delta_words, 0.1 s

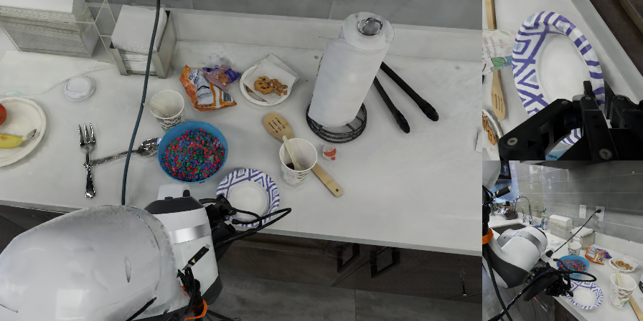R -37 844 290, 53 74 41, -56 67 -49, 12. Camera 873, -1 89 46, 100 1 0

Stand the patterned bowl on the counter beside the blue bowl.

R left 1 down 3 away 4 tipaway 1 open 1
